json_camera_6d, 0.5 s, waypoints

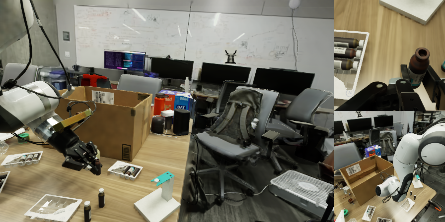R -244 196 570, 72 69 9, -16 29 -95, 17. Camera 449, 9 -96 -27
{"arm": {"position": [-0.244, 0.196, 0.570], "rotation": [0.673, -0.669, -0.315, -0.158, 0.286, -0.945], "gripper": 0.017}}

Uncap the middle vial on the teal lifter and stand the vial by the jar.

{"arm": {"position": [-0.308, 0.206, 0.607], "rotation": [0.673, -0.696, -0.249, -0.086, 0.261, -0.962], "gripper": 0.000}}
